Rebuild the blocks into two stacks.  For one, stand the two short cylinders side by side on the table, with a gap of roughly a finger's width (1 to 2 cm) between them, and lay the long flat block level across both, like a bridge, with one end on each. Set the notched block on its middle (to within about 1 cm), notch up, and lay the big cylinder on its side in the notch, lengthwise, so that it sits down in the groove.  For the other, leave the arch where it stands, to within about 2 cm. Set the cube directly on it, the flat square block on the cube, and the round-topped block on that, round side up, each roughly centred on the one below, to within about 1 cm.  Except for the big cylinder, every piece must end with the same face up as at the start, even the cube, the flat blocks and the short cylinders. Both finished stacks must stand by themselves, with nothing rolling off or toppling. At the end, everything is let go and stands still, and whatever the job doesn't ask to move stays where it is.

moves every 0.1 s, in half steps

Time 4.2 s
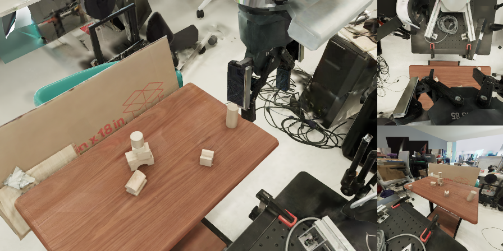C548 R527597345513598487432499427087e594515263

R484502510500500500470
R469502519500500502470
R444508533502502502473
R423512543503502503483
R408522549503504503493
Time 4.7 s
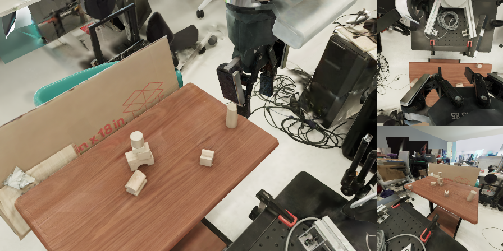C548 R522598348513598488433500426057e590514266

R403530552503504505500
R412530548503506505500
R414534545503506505500
R414538545503506505500
R415540543503506505500
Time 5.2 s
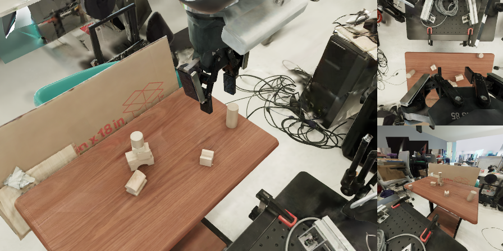C548 R508605356511599491432501427057e581513276

R413546543504506507500
R413552543504508507500
R417552543504508507500
R419556542504508507500
R419558542504506507500
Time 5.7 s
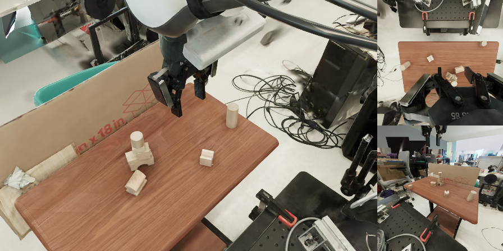C548 R496616364507600494430501428057e571515285

R423558539504506507500
R423562539504506507500
R423566539504508507500
R430560534503508505500
R430562534503506505500
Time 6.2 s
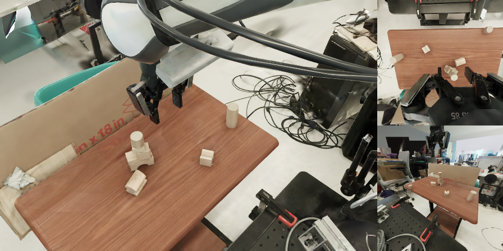C548 R486626369505600496429501429057e563517293

R430566536503506505500
R443550529503506505500
R447550528503506505500
R450546525503506505500
R456538522503504505500
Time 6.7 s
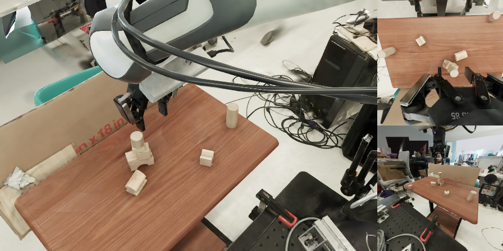C548 R478637374503600498428500430057e555522300

R459534519503504503500
R463530518503504503500
R467526515503504503500
R470522515
R476514511
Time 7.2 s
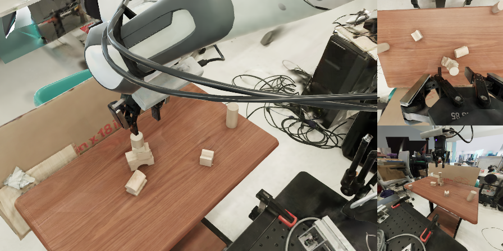C548 R473643376502600499428500431057e551525304

R478510511
R477510509
R477512509
R477514509
R479512509
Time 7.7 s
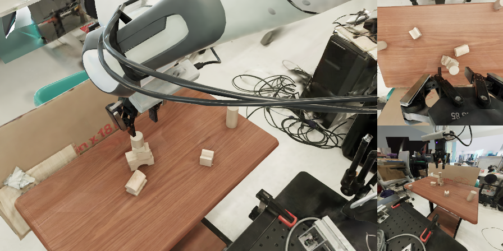C548 R471646377501600499428500431057e549527305

R481508508
R485504507
R485500505
R487498505
R487498505
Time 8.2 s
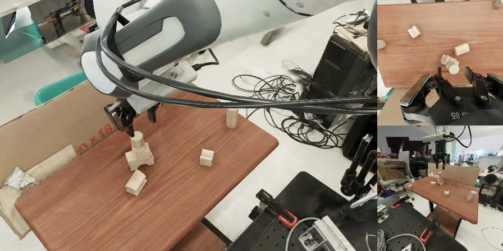C548 R470647378501600499428500431057e548527306

R490500502
R494500501
hold
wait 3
R494510501
R488522503
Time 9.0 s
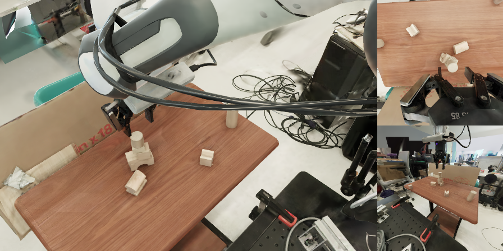C548 R469647378500600500427500432057e547528306

R486536503
R486548501
R490550502
R494548501
R497540503
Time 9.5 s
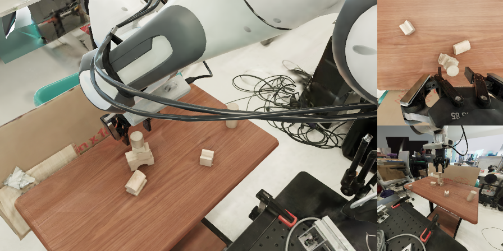C548 R467655378500600499427500432057e544531309

R498534502
R498520502
R500510502
hold
hold
